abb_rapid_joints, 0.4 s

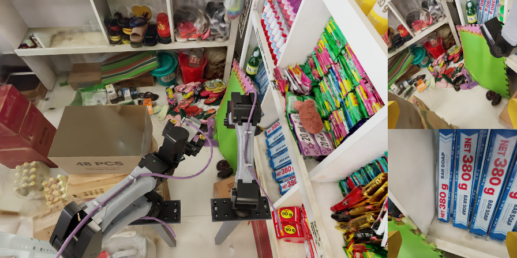R joints -5 158 81 25 58 50, 465 -337 -135, 26 -87 -42, -96 -27 -4, 92. L joints -39 44 20 -3 -18 9, 251 19 149, 85 -30 -44, -44 -85 -28, 92. Camera -195 9 870, 53 -1 -85, -4 -100 -1
T_ROB_R: MoveAbsJ [-4.7,157.9,80.9,25.0,57.7,49.6], vmax, fine, tool0;
T_ROB_R: g_MoveTo 91.7;
T_ROB_L: MoveAbsJ [-39.5,43.8,19.5,-2.8,-18.2,8.8], vmax, fine, tool0;
T_ROB_L: g_MoveTo 92.4;

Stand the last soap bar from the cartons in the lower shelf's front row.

T_ROB_R: MoveAbsJ [-3.7,130.6,67.3,6.3,41.6,46.8], vmax, fine, tool0;
T_ROB_R: g_MoveTo 92.8;
T_ROB_L: g_MoveTo 93.0;
